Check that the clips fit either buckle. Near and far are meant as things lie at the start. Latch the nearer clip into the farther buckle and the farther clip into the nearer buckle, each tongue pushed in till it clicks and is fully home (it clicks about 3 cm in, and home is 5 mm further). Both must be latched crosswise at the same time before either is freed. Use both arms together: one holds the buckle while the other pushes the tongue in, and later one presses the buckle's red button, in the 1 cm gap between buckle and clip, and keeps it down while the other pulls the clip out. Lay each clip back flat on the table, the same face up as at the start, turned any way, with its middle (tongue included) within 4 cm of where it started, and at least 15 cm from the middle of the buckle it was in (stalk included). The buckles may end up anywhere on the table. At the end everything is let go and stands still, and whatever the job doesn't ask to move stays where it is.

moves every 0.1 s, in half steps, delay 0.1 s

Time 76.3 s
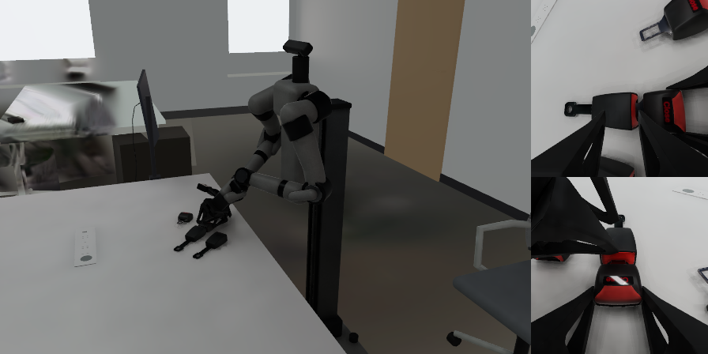C520 R442699663458541419411500546050e509631757 L437691651433574502543537582037e542642616

L495526502
L493518502
L493516495
L492512493
L494512487
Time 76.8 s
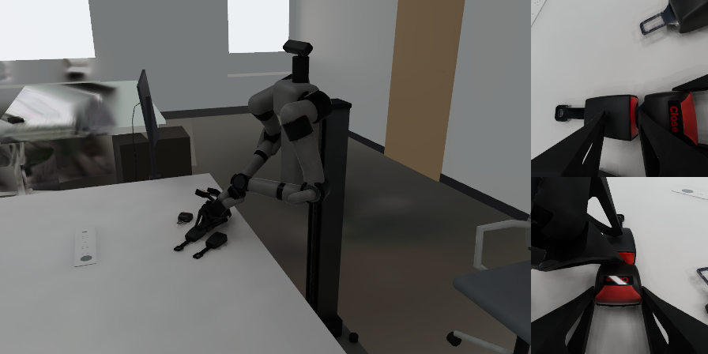C520 R441699663458541419411500546050e509631757 L435696651432574502543537582037e541643618

R505498498 L497512484
R505498498 L499510485
R503498497 L502506488499498497491
R503498497 L500506487499498497492
R505500504 L502506488499498496494
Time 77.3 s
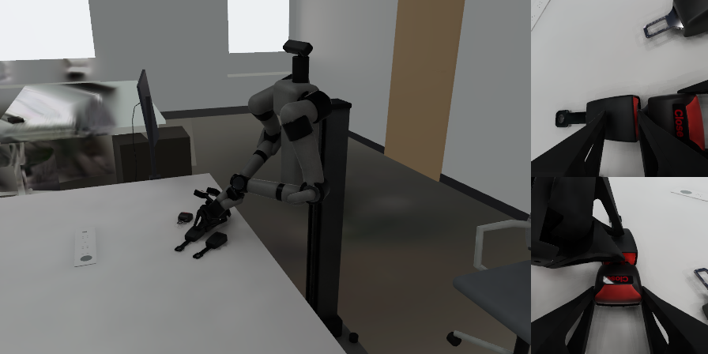C520 R441699663458541419411499546050e509631757 L433696650431573503543537583033e541643618

R505502508 L505508493
R507502511 L506508494
R507502511 L506508494
R504502508 L506508494
R503504503 L506508494
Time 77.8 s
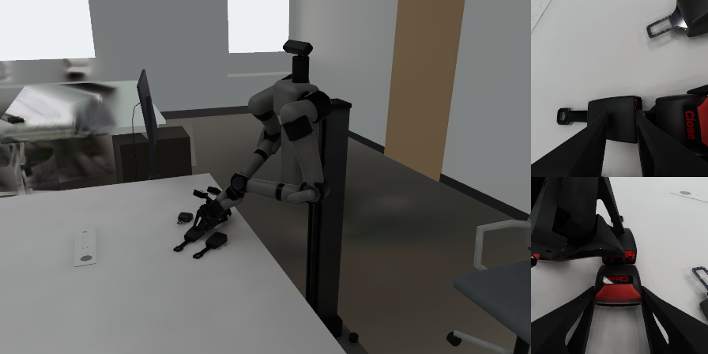C520 R442698664458541419411499546050e509630758 L433696650432573503542537583031e540643618

R503504503 L506508494
R503504503 L506508496
R503504503 L506508494
R503504503 L506508494
R502504501 L506508494
R502502501 L506508496
L504508495
L505506493
L506508496
L506508496
L506506496
R504500508 L504506495
R506500513 L504508495
R511500523 L506508496
R513496528 L506508496
R517496536 L506506496
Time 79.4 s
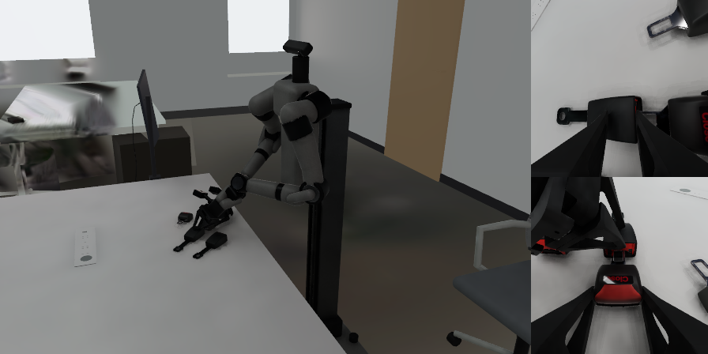C520 R444699667458541419411500546050e510628760 L433696650432573503543537583031e540643618

R515496541 L506506496
R498488548499506502490 L506500500499500497506
R483482553501510503490 L509494503499500497506
R470474585501518504490 L514482509498500499507
R461468614501522504490 L515470512
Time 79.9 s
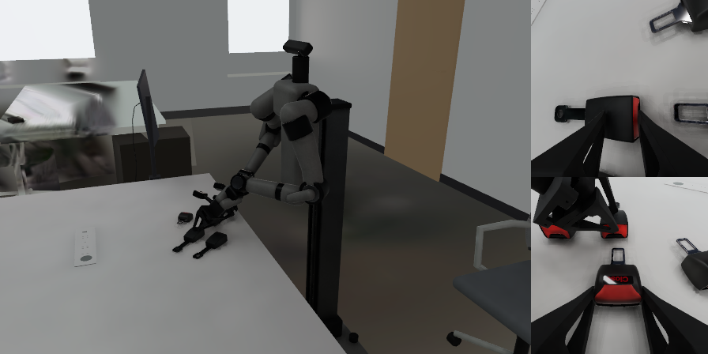C520 R446698679456541420413502549050e510622767 L434696648434575501542537583036e540643617

R463480633503524503490 L510462512
R468490631502524501490 L504456508502502505500
R468500631502526501490 L482448502501500504513
R466506636504526499490e449448511 L464440500501500504513
R467508616504522501490e461466503 L437432497502498507525
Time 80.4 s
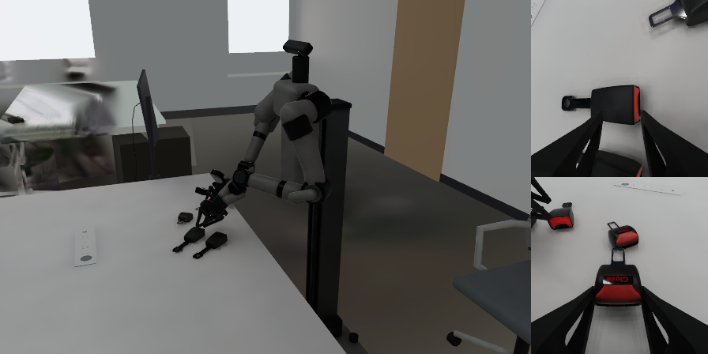C520 R439695710440541431426502567050e504608775 L437691647436577499543536583046e541642615

R464508600503518503490 L425428494503498510519
R460498564500512506490 L439450497504498508518
R476498538501508504490 L457472495500498506509
R484498515499504504490 L477484505501500504505
R486500510 L487484508
